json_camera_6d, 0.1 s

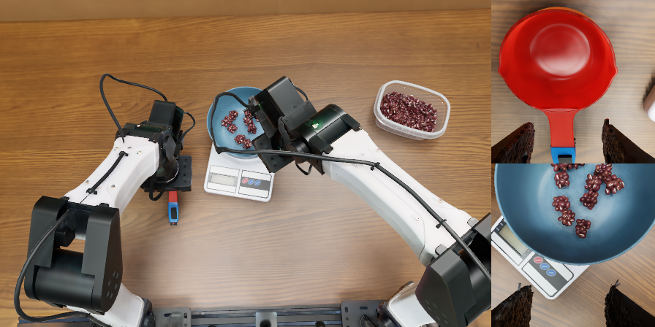R 49 -33 803, -23 3 97, 81 -55 20, 44. L -158 44 903, 2 32 95, 100 -4 0, 47. Camera 913, -1 -33 -94
{"right": {"position": [0.049, -0.033, 0.803], "rotation": [-0.540, -0.835, -0.105, 0.810, -0.549, 0.204], "gripper": 0.044}, "left": {"position": [-0.158, 0.044, 0.903], "rotation": [-0.038, -0.947, 0.320, 0.999, -0.041, -0.003], "gripper": 0.047}}

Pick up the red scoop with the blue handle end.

{"right": {"position": [0.061, 0.003, 0.790], "rotation": [-0.565, -0.789, -0.243, 0.754, -0.613, 0.238], "gripper": 0.045}, "left": {"position": [-0.165, 0.064, 0.926], "rotation": [-0.028, -0.936, 0.351, 1.000, -0.030, 0.001], "gripper": 0.045}}
